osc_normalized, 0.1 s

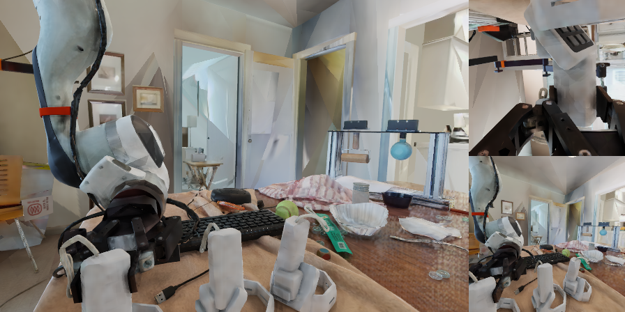R 244 -143 104, -49 -86 -14, 86 -50 9, 43. Camera 186 -389 246, 65 75 -9, 76 -65 2

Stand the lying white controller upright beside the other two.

[-0.002, 0.000, -0.004, 0.004, 0.002, -0.002, -0.71]
